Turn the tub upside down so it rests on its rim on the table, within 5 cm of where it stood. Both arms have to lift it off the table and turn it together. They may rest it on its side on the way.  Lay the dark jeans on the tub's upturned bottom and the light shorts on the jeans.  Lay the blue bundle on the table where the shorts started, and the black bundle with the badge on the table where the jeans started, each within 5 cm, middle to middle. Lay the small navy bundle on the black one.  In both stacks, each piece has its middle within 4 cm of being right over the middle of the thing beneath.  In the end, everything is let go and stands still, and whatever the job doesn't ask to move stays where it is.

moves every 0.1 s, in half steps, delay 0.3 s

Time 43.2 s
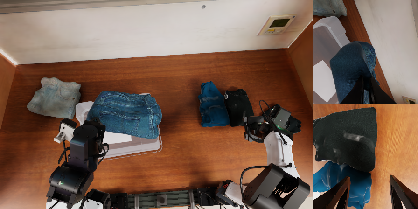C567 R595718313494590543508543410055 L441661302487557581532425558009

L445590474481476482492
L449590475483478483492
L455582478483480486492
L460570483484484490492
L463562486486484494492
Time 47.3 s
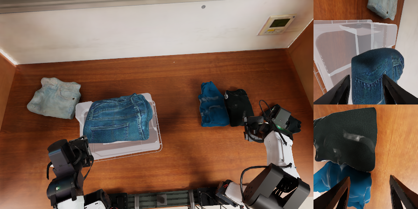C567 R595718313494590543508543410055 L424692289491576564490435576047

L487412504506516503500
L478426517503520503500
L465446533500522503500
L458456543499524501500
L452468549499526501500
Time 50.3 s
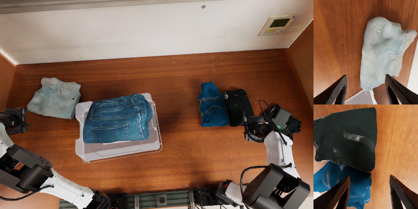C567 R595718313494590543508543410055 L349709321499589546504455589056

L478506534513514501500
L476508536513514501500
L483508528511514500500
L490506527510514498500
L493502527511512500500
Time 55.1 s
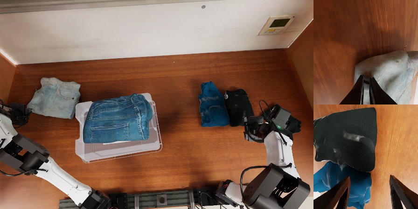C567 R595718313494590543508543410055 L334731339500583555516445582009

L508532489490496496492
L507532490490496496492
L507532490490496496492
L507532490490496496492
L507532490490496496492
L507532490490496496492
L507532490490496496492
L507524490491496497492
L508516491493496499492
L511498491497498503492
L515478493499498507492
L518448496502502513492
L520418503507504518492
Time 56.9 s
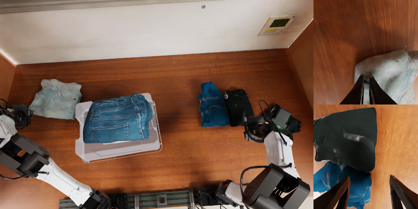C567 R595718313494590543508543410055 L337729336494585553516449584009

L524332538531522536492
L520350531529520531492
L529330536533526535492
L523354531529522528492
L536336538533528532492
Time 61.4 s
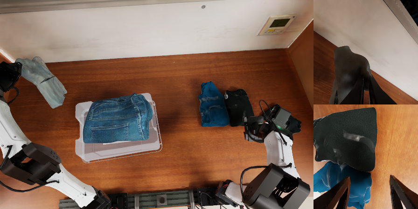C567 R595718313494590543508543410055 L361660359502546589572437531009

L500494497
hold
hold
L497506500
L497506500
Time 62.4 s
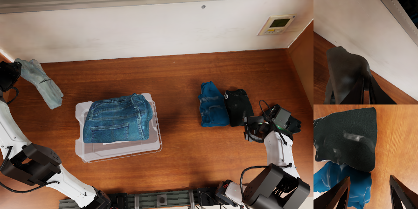C567 R595718313494590543508543410055 L361659359502545589572437530009

L526484511500496500492
L540470517
L558454518503494500492
L565448519503492497492
L569448518501490496492
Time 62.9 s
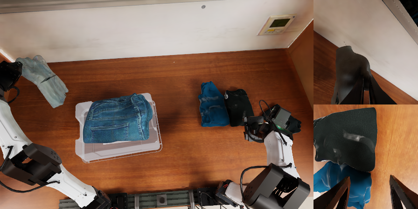C567 R595718313494590543508543410055 L363659360501546589572438531009

L571452516500488494492
L569458515499488493492
L567456512500488494492
L567450506504486496492
L567442504506486497492
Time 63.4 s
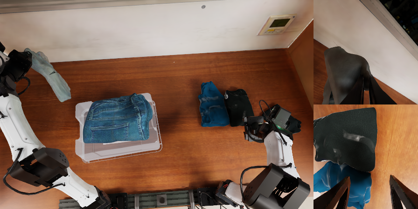C567 R595718313494590543508543410055 L378648364500545589573439531009

L568444499506486497492
L566456498501486496492
L564468498500486494492
L561470498500486494492
L562462497503488497492
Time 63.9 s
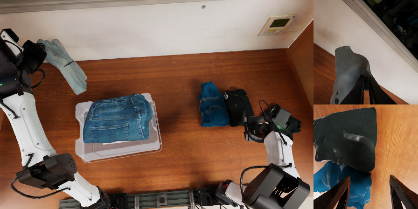C567 R595718313494590543508543410055 L397637365498543590571437531009

L564456492506488497492
L565450491508488497492
L564448489508488497492
L564450489508488497492
L562450491510488496492
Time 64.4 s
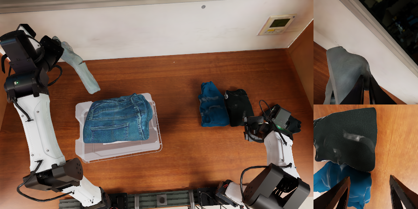C567 R595718313494590543508543410055 L413632364498544590570437533009

L559452491510486496492
L556450488510486496492
L556448488513486496492
L558450487513486496492
L559454485511486494492
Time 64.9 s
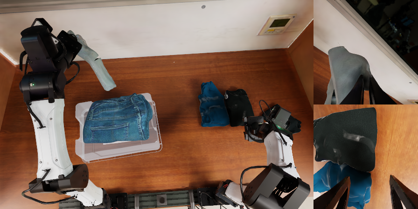C567 R595718313494590543508543410055 L429624362498541591570435530009

L561458484511486494492
L561466484510486493492
L559470480508486494492
L559476477507486496492
L556478474507486496492
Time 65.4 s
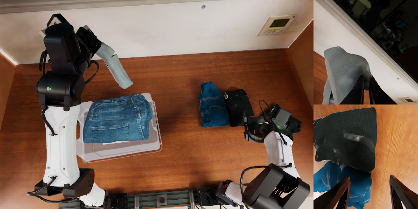C567 R595718313494590543508543410055 L446616358499535594569433526009

L555482470507486496492
L553488468504484496492
L548500466503484497492
L544512467499484499492
L527528467497484500492
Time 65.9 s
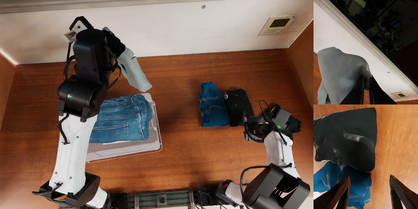C567 R595718313494590543508543410055 L463612352500532595568431523009

L515538467497484500492
L494550466497484500492
L481552465497486500492
L463556458497484500492
L456556457497484500492
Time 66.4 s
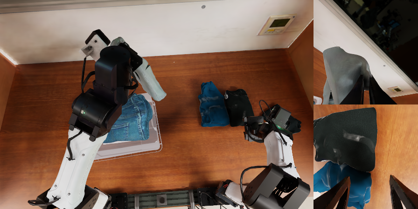C567 R595718313494590543508543410055 L473613342500531595568430523009

L451558455496482499492
L449558458494482497492
L446556458493478496492
L446556458491476494492
L446562461489474494492
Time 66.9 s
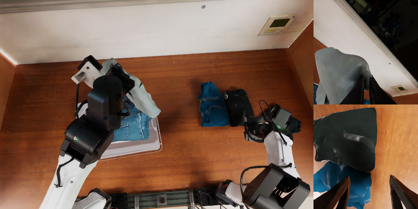C567 R595718313494590543508543410055 L466620329497532595567430526009

L444574462484472493492
L446584467482470490492
L449594469479468490492
L453604474476466488492
L456608476474466486492
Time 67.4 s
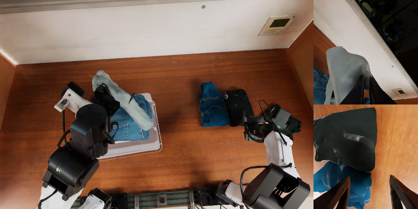C567 R595718313494590543508543410055 L455624313490532594558425532009

L459614479473466485492
L460620481470468485492
L463624483470470485492
L467628485469472483492
L470622485472476480492
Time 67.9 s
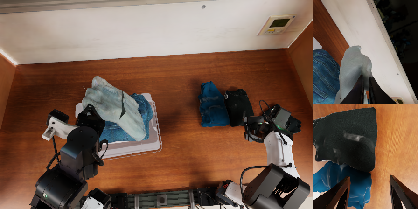C567 R595718313494590543508543410055 L445633302481538591542420542009

L472616483474478478492
L476614485476482476492
L480616486473484476492
L486616489473488476492
L491616492471492475492
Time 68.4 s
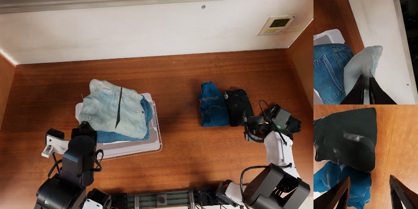C567 R595718313494590543508543410055 L437651294475551582523420556009

L496612493473496476492
L500604497476498476492
L503584503479500482492
L504578504479502485492
L503572506480502486492
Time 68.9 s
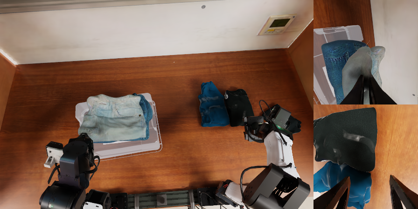C567 R595718313494590543508543410055 L432666289478561576506423564009

L500570503481500487492
L501566504482502490492
L500562506482502493492
L499560504480502495492
L499558504482500493492
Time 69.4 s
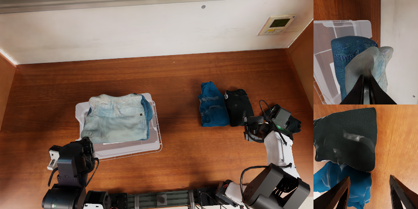C567 R595718313494590543508543410055 L432672288483565574499425566009

L499556504483500495492
L499554504483500495492
L499554504483498495492
L497550506483498495492
L497546506484498496492
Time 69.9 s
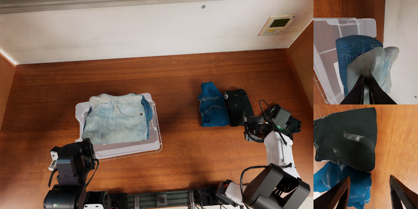C567 R595718313494590543508543410055 L432676288485567573497426568009

L497542506486498497492
L497542506486498497492
L497542506484498499492
L497542506483498497492
L497536506486498497492
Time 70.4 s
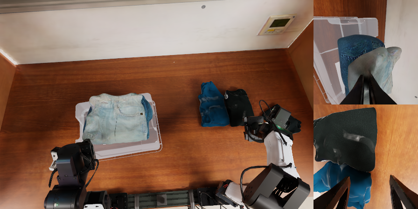C567 R595718313494590543508543410055 L432677287486568572497427568009

L499526504490498499492
L499512501
L497506500
L497504500
hold
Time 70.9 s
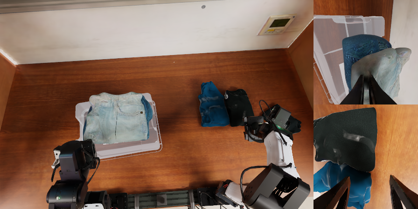C567 R595718313494590543508543410055 L432681288487572568496431572009

hold
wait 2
L499500499500500500540
L499500499499500501540
L500498500499500501526
hold
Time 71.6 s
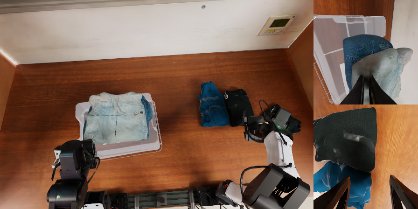C567 R595718313494590543508543410055 L432682288487572568495431572015

L501490496
L501482490
L503464480
L507442476
L515422481507506501513
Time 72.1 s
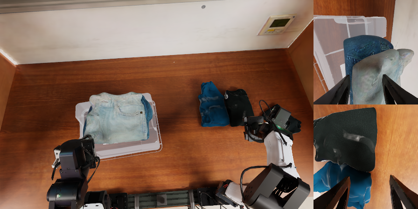C567 R595718313494590543508543410055 L431682288487573567495432573047

L522418483508510500513
L537426497506516500506
L550440509503522500500
L560456525500528500500
L564466532499532499500
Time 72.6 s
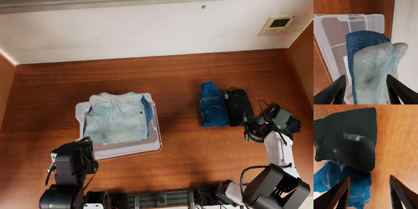C567 R595718313494590543508543410055 L435672283491574567499433574060

L571468533499534499500
L578468535501536499500
L587464534503540497500
L588464533504540496500
L589464532504540496500
